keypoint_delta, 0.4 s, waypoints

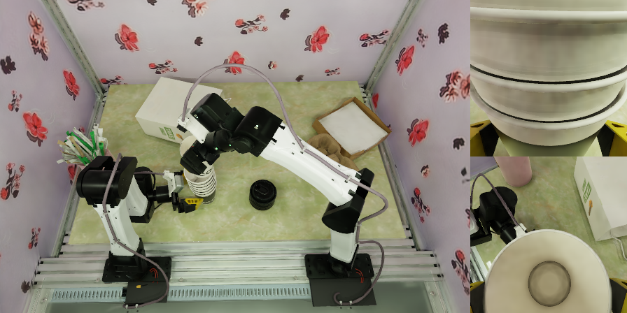R -99 646 408, -55 77 32, 50 0 86, 87. L -125 897 405, 97 12 20, 20 -3 -98, 73. Camera 965, 0 86 51, 100 0 0

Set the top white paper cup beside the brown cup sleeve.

R611496520499496530519498506 L500500500499500504501500496
